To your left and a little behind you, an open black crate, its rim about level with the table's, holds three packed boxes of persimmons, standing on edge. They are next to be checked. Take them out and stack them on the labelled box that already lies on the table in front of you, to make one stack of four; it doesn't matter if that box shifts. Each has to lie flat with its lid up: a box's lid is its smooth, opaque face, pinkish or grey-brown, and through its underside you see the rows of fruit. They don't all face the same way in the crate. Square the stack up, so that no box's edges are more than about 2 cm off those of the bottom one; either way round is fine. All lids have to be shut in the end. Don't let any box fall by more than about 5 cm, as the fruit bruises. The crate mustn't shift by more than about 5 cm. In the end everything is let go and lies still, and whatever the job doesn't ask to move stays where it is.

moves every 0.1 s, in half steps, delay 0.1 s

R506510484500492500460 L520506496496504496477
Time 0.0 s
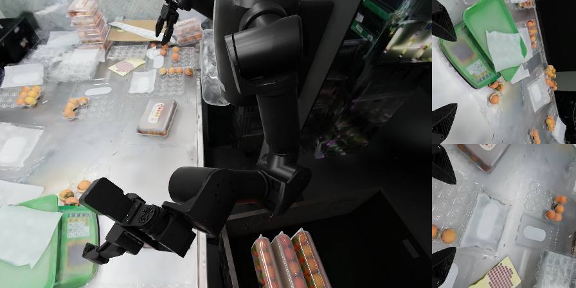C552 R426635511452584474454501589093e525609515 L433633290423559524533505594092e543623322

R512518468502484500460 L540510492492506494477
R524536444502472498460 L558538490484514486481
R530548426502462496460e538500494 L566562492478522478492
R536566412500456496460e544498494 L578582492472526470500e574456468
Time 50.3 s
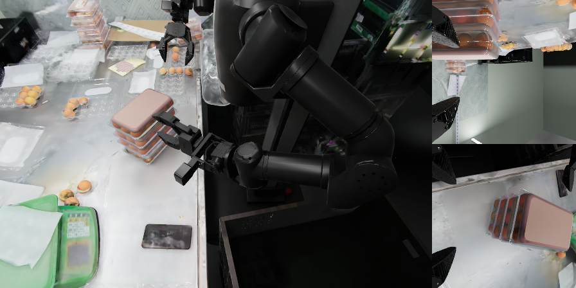C552 R454635460485580442403500525093e540600521 L449629370413500549500400500077e580593312

hold
hold
hold
hold
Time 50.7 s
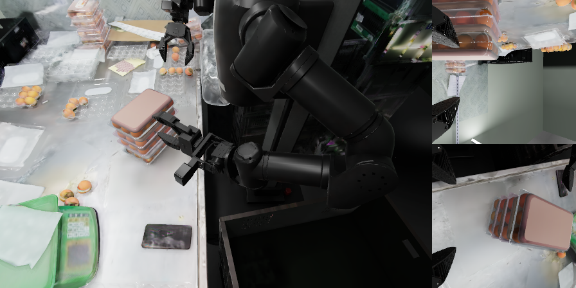C552 R454635460485580442403500525093e540600521 L449629370413500549500400500077e580593312

hold
hold
hold
hold
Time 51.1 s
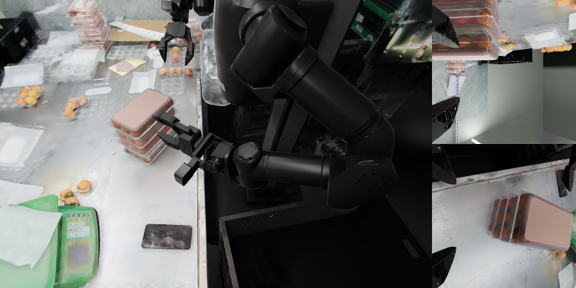C552 R454635460485580442403500525093e540600521 L449629370413500549500400500077e580593312

hold
hold
hold
hold
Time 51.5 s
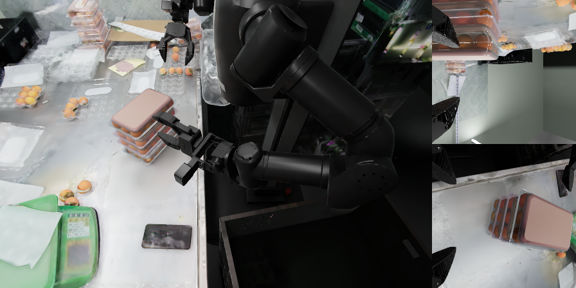C552 R454635460485580442403500525093e540600521 L449629370413500549500400500077e580593312

done
